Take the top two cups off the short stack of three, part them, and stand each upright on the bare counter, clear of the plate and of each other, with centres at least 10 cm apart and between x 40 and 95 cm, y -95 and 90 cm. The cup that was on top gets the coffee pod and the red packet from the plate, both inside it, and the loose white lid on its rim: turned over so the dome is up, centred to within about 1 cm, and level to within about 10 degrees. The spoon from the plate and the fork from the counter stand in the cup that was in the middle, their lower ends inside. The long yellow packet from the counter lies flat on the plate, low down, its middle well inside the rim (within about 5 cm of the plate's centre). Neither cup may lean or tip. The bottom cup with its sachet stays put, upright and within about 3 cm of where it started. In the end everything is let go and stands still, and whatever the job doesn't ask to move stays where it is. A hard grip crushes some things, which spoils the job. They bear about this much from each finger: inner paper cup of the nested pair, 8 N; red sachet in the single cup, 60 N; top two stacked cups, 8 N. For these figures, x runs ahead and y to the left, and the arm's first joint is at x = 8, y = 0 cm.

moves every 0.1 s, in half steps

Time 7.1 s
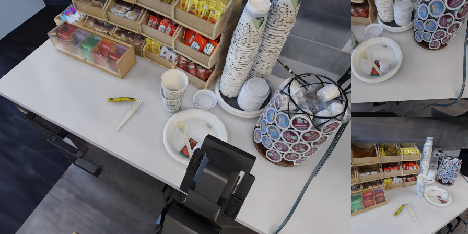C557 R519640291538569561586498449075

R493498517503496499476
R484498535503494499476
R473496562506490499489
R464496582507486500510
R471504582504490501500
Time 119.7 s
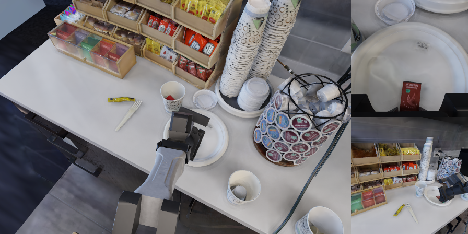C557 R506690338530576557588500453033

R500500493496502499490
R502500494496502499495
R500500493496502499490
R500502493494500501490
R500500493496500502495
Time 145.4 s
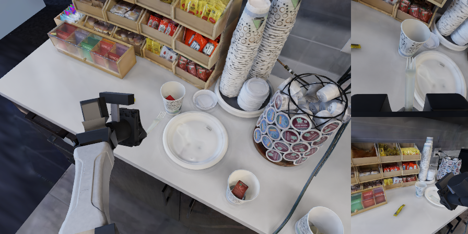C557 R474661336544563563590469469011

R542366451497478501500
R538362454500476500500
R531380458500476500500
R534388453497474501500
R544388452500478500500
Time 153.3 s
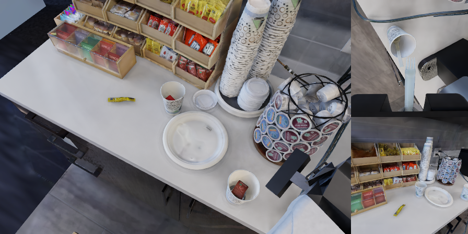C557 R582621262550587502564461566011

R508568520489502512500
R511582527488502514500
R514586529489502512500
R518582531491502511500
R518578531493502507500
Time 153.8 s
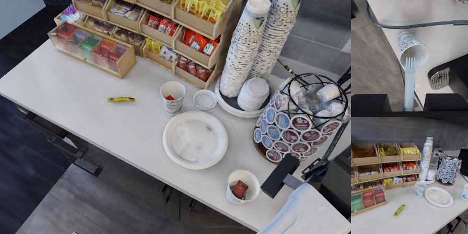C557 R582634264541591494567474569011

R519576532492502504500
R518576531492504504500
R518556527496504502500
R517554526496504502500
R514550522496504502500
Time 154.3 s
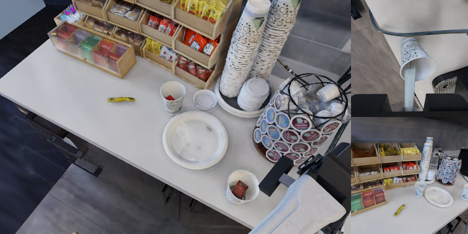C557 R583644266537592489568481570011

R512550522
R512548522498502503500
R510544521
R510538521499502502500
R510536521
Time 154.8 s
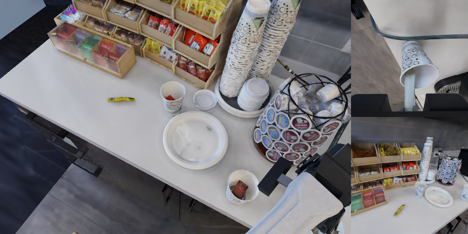C557 R584648267535593486569484571011

R510538521499502502500
R510540521499502502500
R508542520498502503500
R507534519
R507528519
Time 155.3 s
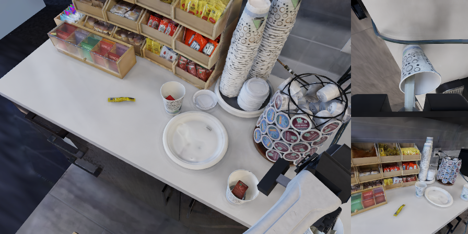C557 R584652268533593485569487571011

R506520516
R506518516
R506518516
R506518516
R506516513
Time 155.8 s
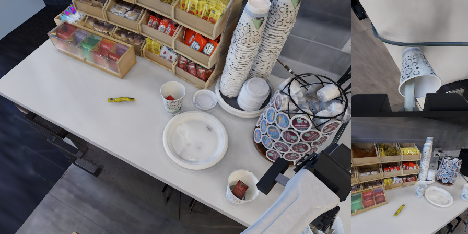C557 R585654269533593484569487571011

R505508511
R504500505
R503496502
R502496501
R502496501
R502496501
R502496501
R502496501
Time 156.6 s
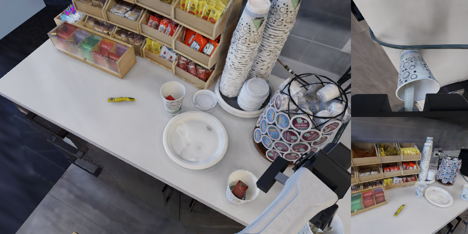C557 R585655270533593485570487570011

hold
hold
hold
hold
R498500499500500500520
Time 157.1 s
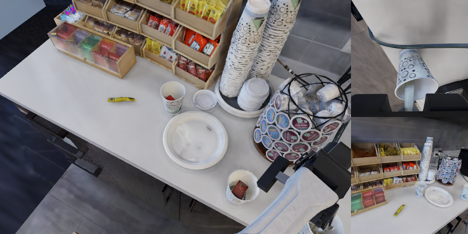C557 R585654270534593485570486570014

R498500499500500500520
R498500499500500500514
hold
hold
hold
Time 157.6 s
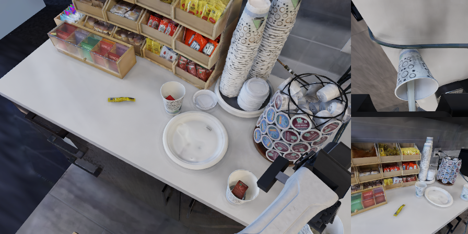C557 R585654270534593485570486570031

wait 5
R498482499501500498500
R498462499503500495500
R491438503508500496510
R481414507513500494510
R451430515518500505505
R421462521523498520500
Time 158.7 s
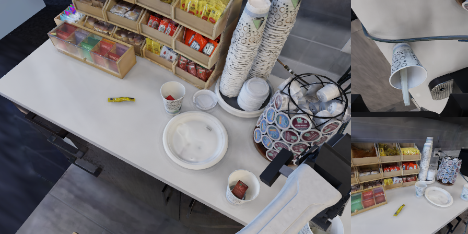C557 R585647273538592490569480569040

R410482519521496526500
R400488524525496531500
R392490524527498535500
R391494526527498535500
R386496530529498536500
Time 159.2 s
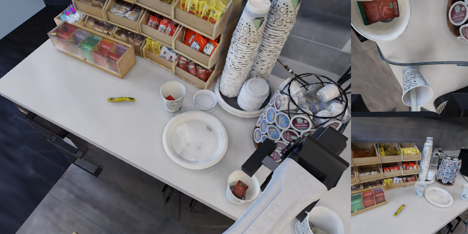C557 R571647279523597502571482568040

R383498530530496537500
R386496530530498537500
R387494532530498537500
R389492536533498537500
R389494536532498536500
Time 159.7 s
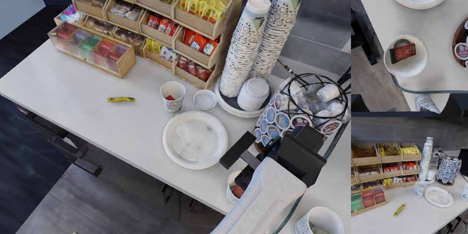C557 R553650284504599515573487568040

R393492541532498536500
R399490550534498532500
R402492557535500531500
R427488545529500524500
R431488550529500522500
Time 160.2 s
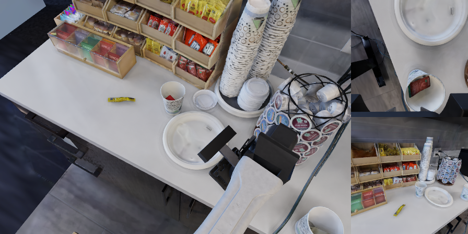C557 R536653291486595526574492567040

R431488557530500520500
R420494562530500523500
R430488554527500521500
R434488559528500519500
R436488563530502520500
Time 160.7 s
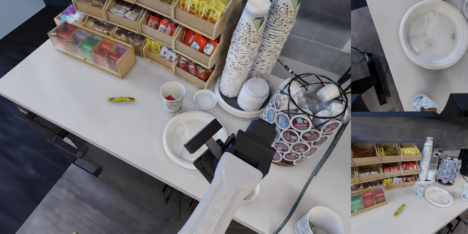C557 R525657300475590535574494567040

R430492569529502522500
R440486561525500519500
R442486562527500518500
R438490564527502521500
R430498569526500522500
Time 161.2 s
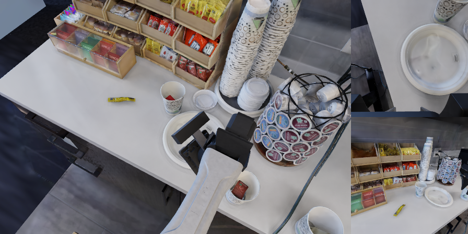C557 R514661311466584543575496566040

R439488558523500520500
R440486564525500519500
R441492566524500521500
R433500568525500524500
R441496559522498522500
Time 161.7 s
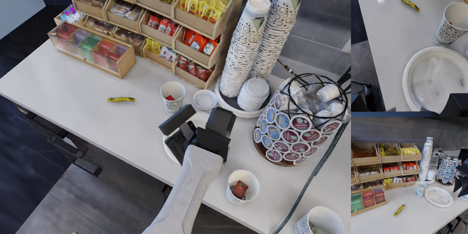C557 R502663321459576551575496566040

R443500563520500521500
R443502568519500522500
R437512573519498522500
R445518560513498521500
R445522560510498521500
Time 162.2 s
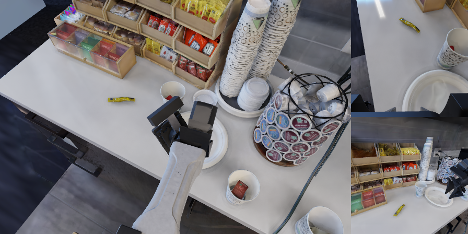C557 R492665332453567558575495566040

R447522565510498521500
R441522574513498521500
R449516562511498519500
R449512565512498518500
R452510569512498518500
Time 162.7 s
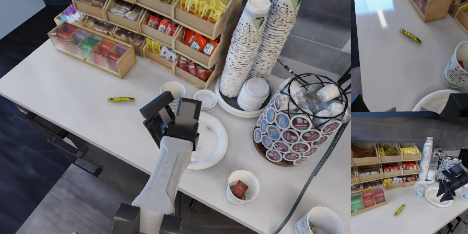C557 R483670343448560561575498566040

R448512581512498518500
R453506570512496515500
R453498574514496514500
R453492577517498514500
R450492589519498515500
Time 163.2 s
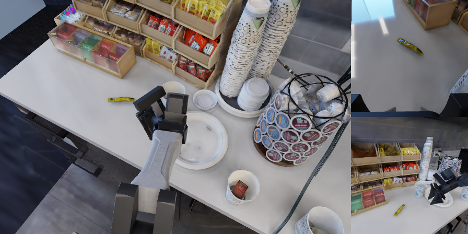C557 R474676355445555563575500566040

R457494575514496514500
R454500573513496513500
R454502573512496515500
R448502581512496515500
R455502566511496512500
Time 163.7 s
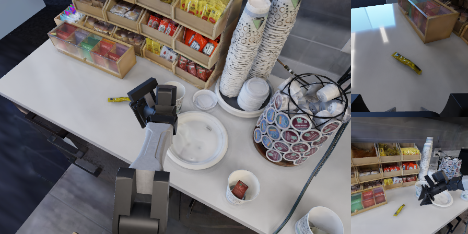C557 R465679368441548565575500567040

R454502561510496514500
R459502557508498513500
R463500562509498511500
R466502554508498510500
R471504543506498509500
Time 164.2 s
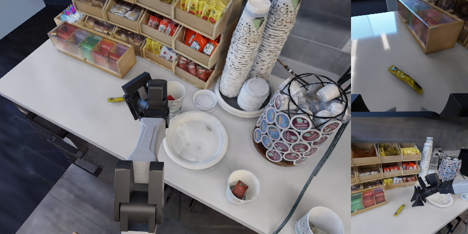C557 R458682378438542567574502567040

R477504535504498508500
R483502529506498506500
R488500525506498506500
R489500524504498505500
R486502524504498505500
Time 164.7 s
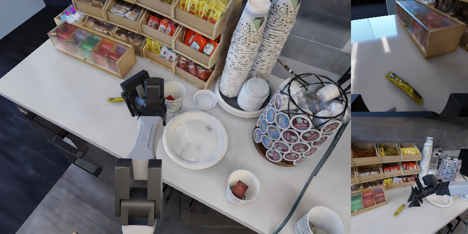C557 R455683382438539568574502567040

R486502524504498505500
R485504519
R488504514
R493504510
R496502509
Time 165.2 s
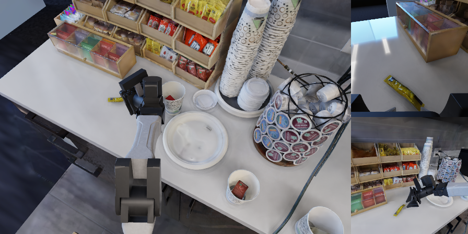C557 R453683384437538568574503567040

R499500509
R499500509
R499502509
R498502506
hold
hold
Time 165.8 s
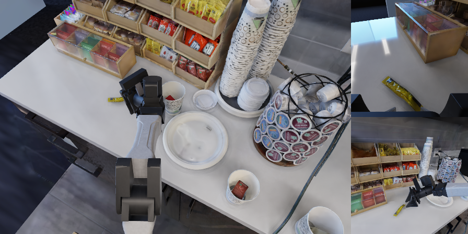C557 R453684385437538568574503567040

hold
hold
hold
hold
hold
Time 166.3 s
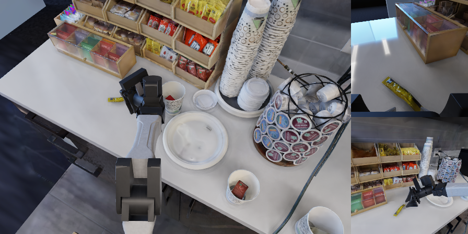C557 R453683385437537568574503568040

R490500508503496502533
R480502515504494505533
R469506525506490506520
R459510525506488506500
R463510516503490507500
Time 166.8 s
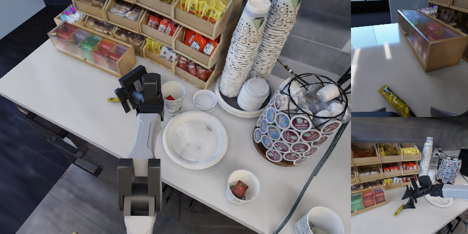C557 R450683391433531567571500571073

R468516505498492506500
R476520500497494505500
R487524501
R494526498
R495524497
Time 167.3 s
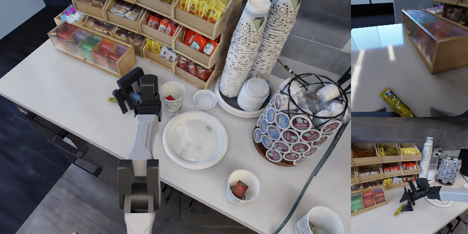C557 R446687391430530565569503573073

R496520499
R496520499
R497524498
R497526498
R497522498
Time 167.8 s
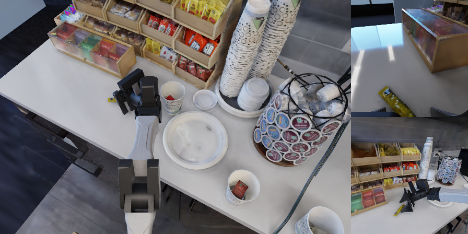C557 R446688392430529565569502573073

R496522495
R497520493
R497518493
R497518493
R497518493
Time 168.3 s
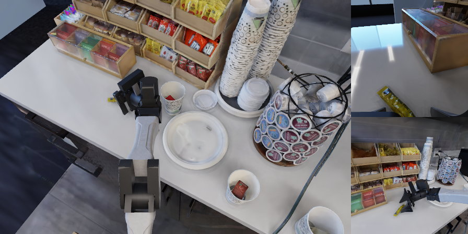C557 R446689392430529565569501573073

R497520493
R497518493
R497514493
R498510496
R498510496
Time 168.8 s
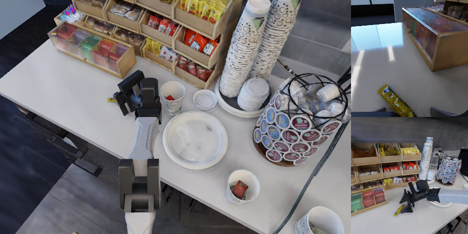C557 R446690392430529565568501573073

R499508494
R498508496
R498508496
R499508494
R499508494
R498508496
R498504496496500499495
R499502494496500499495
R499502494496500499490
R498502496496500499490
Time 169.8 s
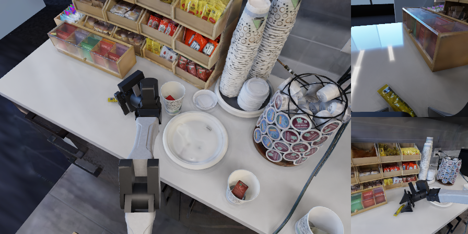C557 R446690392430529565568501573058

R498502496496500499490
R498500496496500499490
R499500497496502499490
R501500496496502499490
R499500497496502499490
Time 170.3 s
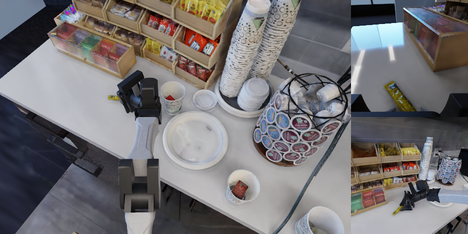C557 R446690392429529565568501573033

R501500498496502499490
R501500496496502499490
R502500497496502499490
R501500496496502499490
R501502496496502499490
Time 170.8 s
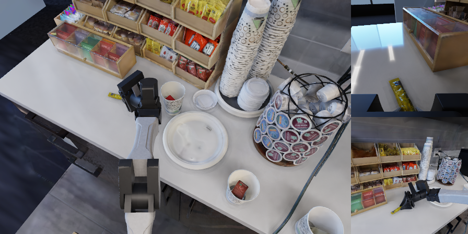C557 R446690392430529565568501573021

R502500497496502499495
R502502497496502499490
R502502497496502499495
R501488498500502500495
R500476500504500501495
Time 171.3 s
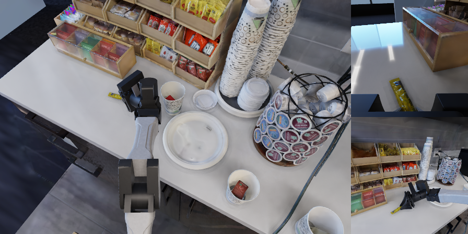C557 R446690392430529565568501573020

R502452501509500501505
R503428507514500500500
R503400509519500501500
R506370516526500501500
R514358512531504501500
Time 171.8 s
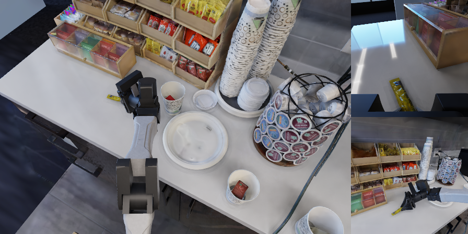C557 R445689389430533563568506573020

R523346508536508500500
R524354514539508500500
R523358534544506498500
R539356528547512498500
R555358508542520499500
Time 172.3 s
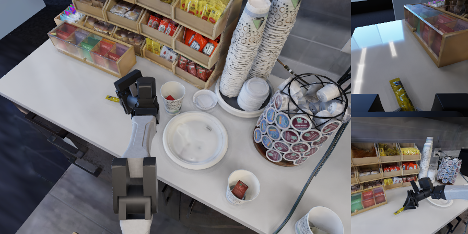C557 R446685382432536564571509570020

R553360511542518499500
R540350537549512499500
R536352558554508498500
R535370552550506497500
R553366528544514498500
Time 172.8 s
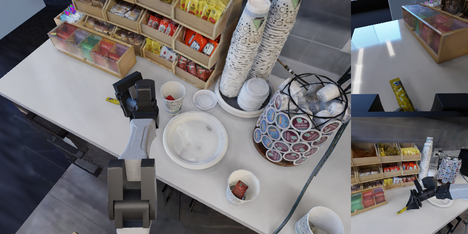C557 R447682379435536567573509567020

R553368528544514498500
R565360510540520498500
R559366516541518496500
R564380497536522497500
R571388487533526498500
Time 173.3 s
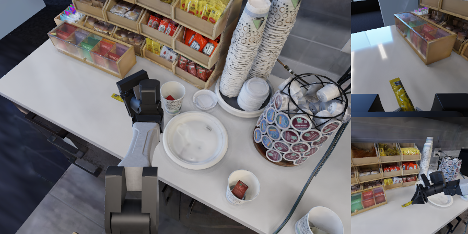C557 R455672374442535574580506560020

R573394484530528498500
R582394485531530497500
R590392488534530496500
R593394483532532495500
R573404499531524497500
